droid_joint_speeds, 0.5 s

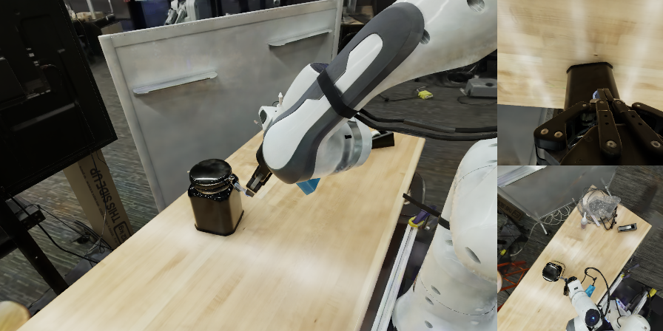R joints -1 -22 5 -170 33 177 -35, 425 -12 145, 46 4 -89, -10 100 0, 0. Camera 112 421 599, 48 -66 -58, -83 -55 -6

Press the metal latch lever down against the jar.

[0.60, 0.28, -0.54, 0.14, 0.26, 0.21, -0.25, 1.00]
